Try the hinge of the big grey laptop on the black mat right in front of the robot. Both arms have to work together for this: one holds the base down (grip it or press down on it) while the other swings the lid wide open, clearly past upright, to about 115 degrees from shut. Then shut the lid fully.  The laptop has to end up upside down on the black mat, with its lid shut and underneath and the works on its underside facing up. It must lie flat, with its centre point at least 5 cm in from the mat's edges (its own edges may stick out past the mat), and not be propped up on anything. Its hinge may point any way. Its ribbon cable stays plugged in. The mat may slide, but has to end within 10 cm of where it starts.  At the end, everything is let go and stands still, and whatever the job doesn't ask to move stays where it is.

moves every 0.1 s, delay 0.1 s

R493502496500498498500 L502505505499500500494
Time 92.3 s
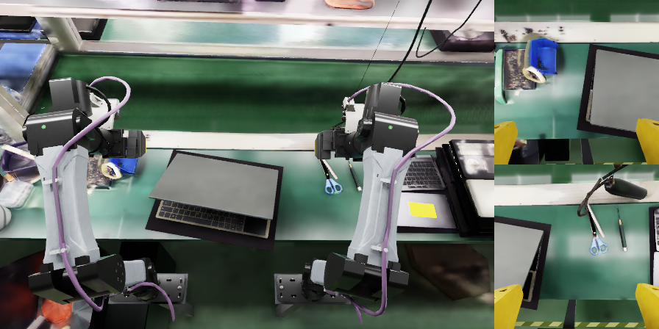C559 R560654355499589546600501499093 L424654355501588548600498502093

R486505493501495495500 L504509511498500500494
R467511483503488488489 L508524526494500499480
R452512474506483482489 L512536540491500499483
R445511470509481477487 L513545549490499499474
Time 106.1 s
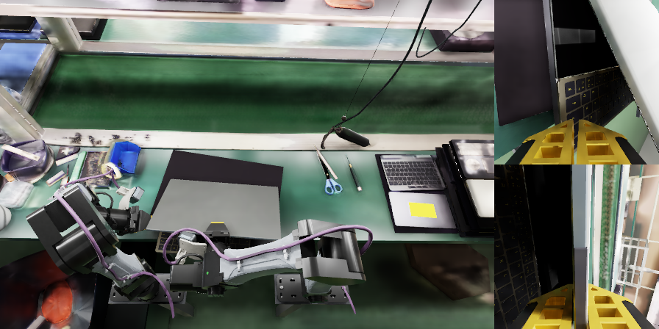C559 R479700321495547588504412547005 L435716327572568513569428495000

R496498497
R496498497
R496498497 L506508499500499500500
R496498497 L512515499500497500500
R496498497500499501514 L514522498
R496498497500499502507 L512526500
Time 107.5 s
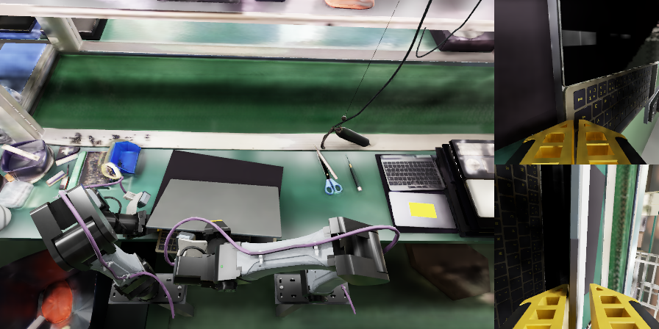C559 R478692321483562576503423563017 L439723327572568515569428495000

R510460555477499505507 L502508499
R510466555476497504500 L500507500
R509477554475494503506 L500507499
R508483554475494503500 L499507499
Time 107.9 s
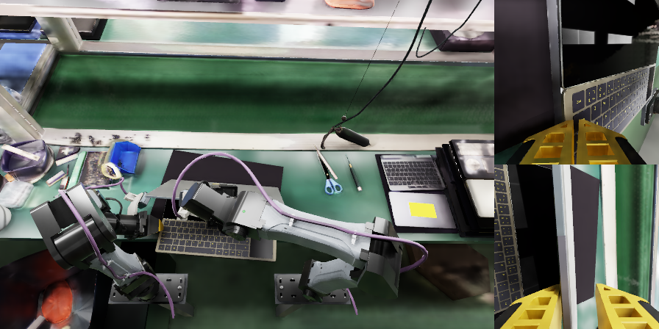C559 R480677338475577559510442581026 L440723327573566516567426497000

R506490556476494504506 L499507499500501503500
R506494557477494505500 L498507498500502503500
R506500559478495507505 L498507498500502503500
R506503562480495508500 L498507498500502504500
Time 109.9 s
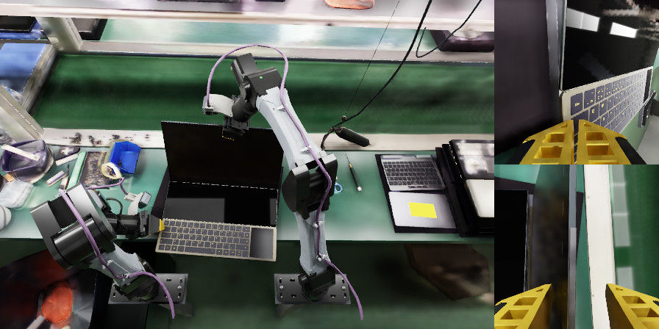C559 R483675387453587516507486599041 L440723327574565517567425498000

R501509507 L497507498500503504500
R501502503 L497507498500503504500
R500498501 L497507498500503504500
R500498500 L497507498500503504500
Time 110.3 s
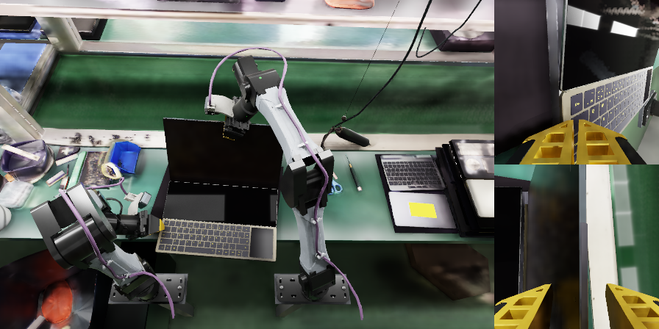C559 R484678389453587515508488599041 L440723327574565517567425498000

R500497500 L497507498500503504500
R500497500 L497507498500503504500
R500498500 L497507498500503504500
L497507498500503504500
L497507498500503504500
L497507498500503504500
R495499486500500499508 L497507498500503504500
R489500472500500499508 L497507498500503504500
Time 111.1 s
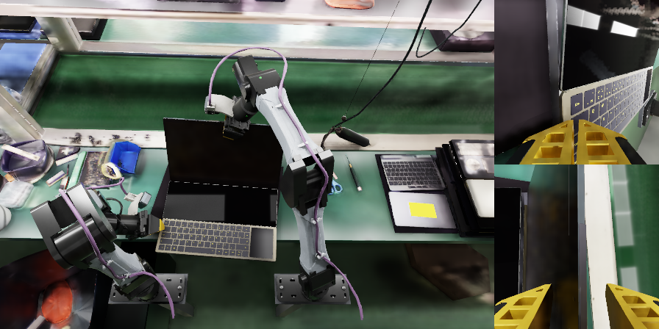C559 R483678390453587515509487599044 L440723327574565517567425498000

R491496459 L497507498500503504500
R491482451 L497507498500503504500
R492470443508500501500 L497507498500503504500
R491471429509499501500 L497507498500502504500
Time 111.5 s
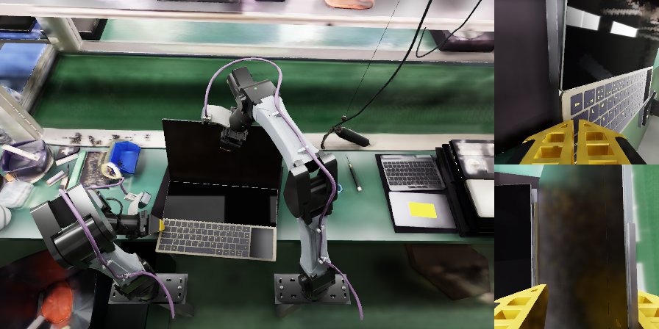C559 R482681380455588516511487599048 L440723327574565517567425498000

R489477415514498500507 L497507498500502504500
R489486410516499499507 L497507498500502504500
R490499414519499498507 L495504498501502505500
R490507421521500499500 L492500498501501505500
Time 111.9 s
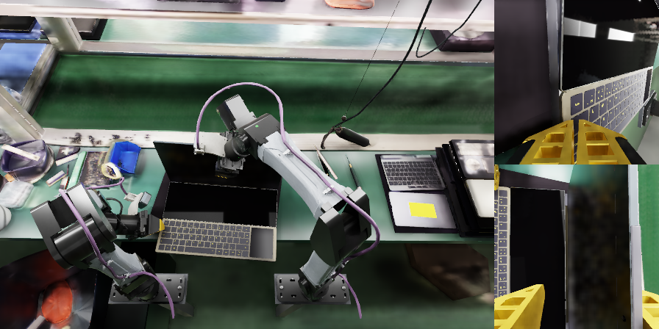C559 R480677352457586528507473596056 L440723327574565517567425498000

R491516430522502499506 L484489499502500507500
R492522436523503500500 L477478500504498510500
R494529444523505501506 L470469503505497511500
R496535450522506502500 L469460505505496510500
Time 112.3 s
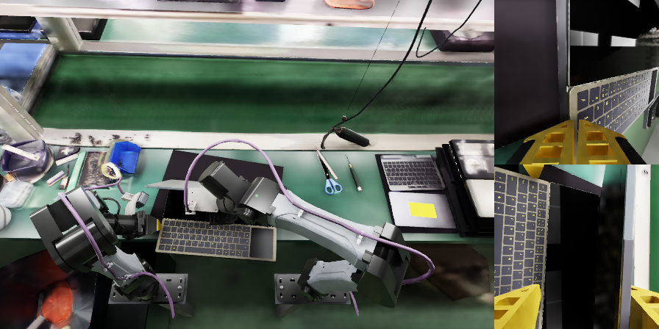C559 R476686326459581543500453588064 L435721328568570522572431497000

R498542458522508503506 L471459504503496507540
R499546464523509504500 L474460502501496505540
R501549474523509505500 L474463504501496505540
R501553481522509504500 L473465507502496505540
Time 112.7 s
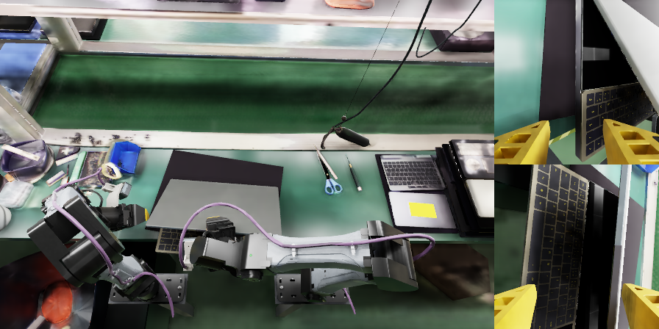C559 R475704308460572556496437578069 L425712332560574529578437499047

R502550490521509505500 L474469509502496505540
R502544495520508506500 L475473509502496505527
R502535500518507508506 L482479506500497503511
R502530503516506508506 L487485502499497501500
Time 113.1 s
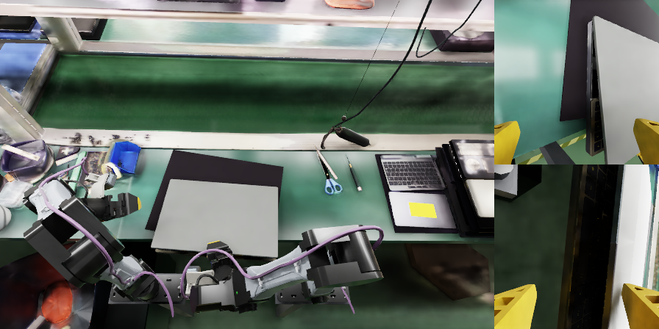C559 R475724303463563568496425567072 L416706337554577535582443498092

R502522505513505508500 L493489498498498500500
R503516505511504507500 L496490496497498499500
R504509505508503506500 L497490496
R507511503504502502500 L497489497
